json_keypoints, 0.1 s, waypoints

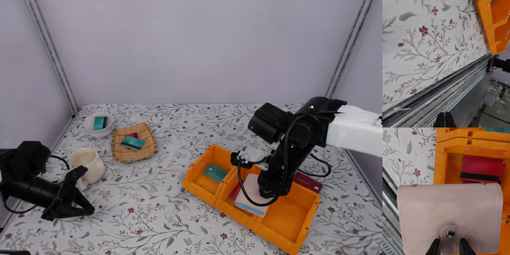R 192 -171 160, 6 16 -99, 88 -47 -3, 19. L 154 272 121, 2 -75 -66, 5 -65 75, 0. Camera -165 -3 668, 76 3 -65, 3 -100 -2
{"right": {"points": [185.1, -189.8, 278.5, 174.3, -161.6, 160.6, 209.1, -180.3, 159.6]}, "left": {"points": [152.0, 362.8, 200.1, 154.9, 265.7, 128.9, 153.8, 278.8, 113.8]}}

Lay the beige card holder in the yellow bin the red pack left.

{"right": {"points": [190.1, -242.5, 264.1, 181.9, -223.4, 144.7, 209.9, -241.7, 144.6]}, "left": {"points": [152.6, 362.0, 200.3, 155.3, 265.1, 128.9, 154.2, 278.2, 113.9]}}
